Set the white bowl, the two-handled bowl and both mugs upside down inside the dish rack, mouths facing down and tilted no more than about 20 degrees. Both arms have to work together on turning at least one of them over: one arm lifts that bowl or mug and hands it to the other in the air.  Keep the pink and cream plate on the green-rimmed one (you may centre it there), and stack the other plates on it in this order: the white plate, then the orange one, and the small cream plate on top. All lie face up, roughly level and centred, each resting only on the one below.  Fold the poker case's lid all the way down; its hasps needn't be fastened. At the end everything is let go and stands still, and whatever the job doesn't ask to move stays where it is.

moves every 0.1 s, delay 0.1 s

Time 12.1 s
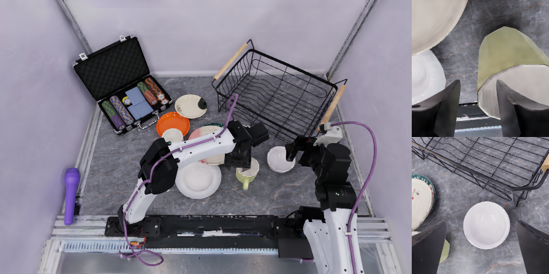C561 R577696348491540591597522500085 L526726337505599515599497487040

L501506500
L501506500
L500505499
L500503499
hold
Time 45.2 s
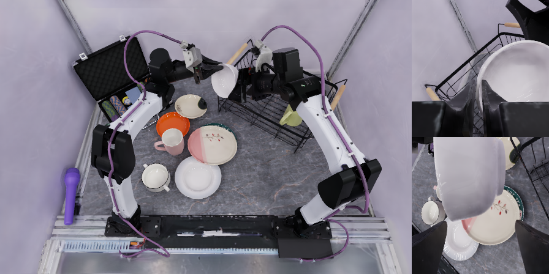C561 R522668382433552553574540554084 L512656399597493522523536409006

R472499529506502502500
R478493524506502503500
R483488521506502503500
R489486515506502503500
R492484511506502503500
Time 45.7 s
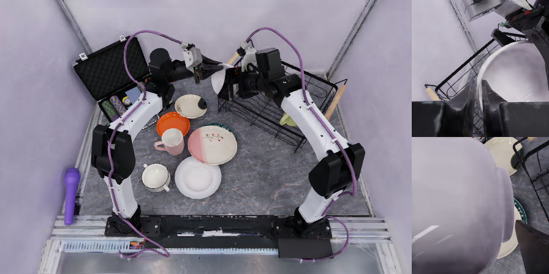C561 R515674389434553553575540553084 L512656399597493522523536409006

R493485509505501503500
R494485507505501503500
R494486507504501502500
R495486507504501502500
R495488506504500502500
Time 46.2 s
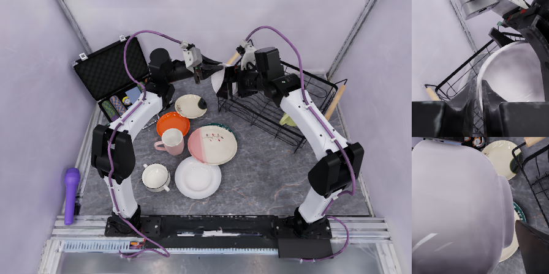C561 R514672390434551555575539553084 L512656399597493522523536409006

R497494504
R499499502
hold
hold
hold
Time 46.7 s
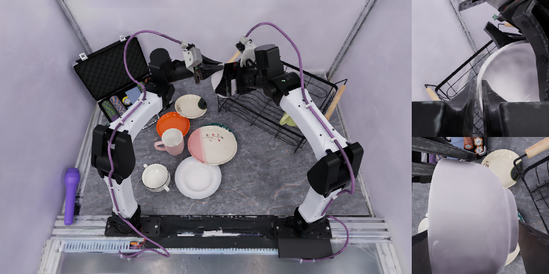C561 R513670391434549556575539554084 L512656399597493522523536409006

hold
hold
R500500499500500500460
R500500499500500500460
R500500499500500500460
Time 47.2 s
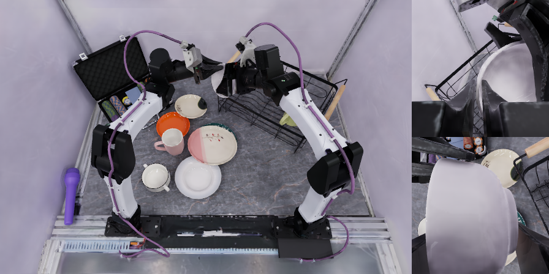C561 R513670391434549557575539553050 L512656399597493521522536409006

R499499498500499500460
R499499498500499500460
R499499498500499500460
R499499498
R499499498
R499499498
R499499498
R499499498
R499500498
R499499498
R499499498
R499500498
R499499498
R499499498
R499499498
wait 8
L500501500500500500535
L500500500500500500535
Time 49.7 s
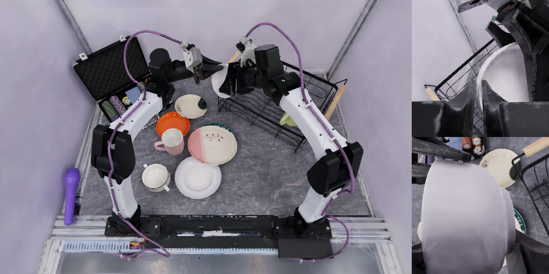C561 R513671391434550556575539553050 L512656399597493521522536409009

L500500500500500500530
R504497507502502501490
R508496511503504501490
R507496510503504501490
R506496510503504501490
R506496509502504501490
